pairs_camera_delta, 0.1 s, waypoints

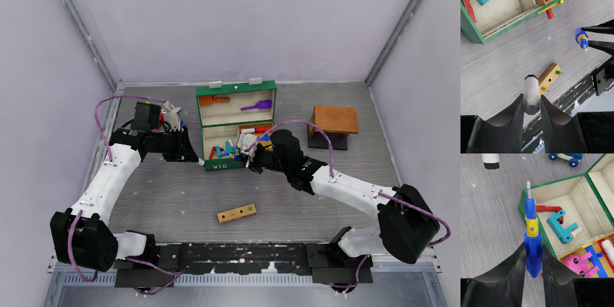R 28 16 887, -84 -14 52, 30 -92 24, 16. L -114 14 863, 66 6 75, 76 -2 -66, 16. Camera 955, -2 -50 -87

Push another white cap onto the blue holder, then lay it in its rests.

R: position x=+0 y=-1 z=+0 rotation rx=+0.3 ry=+0.2 rz=+0.3 grip=-16 | L: position x=+29 y=-31 z=-23 rotation rx=+1.1 ry=+8.9 rz=+0.1 grip=-16
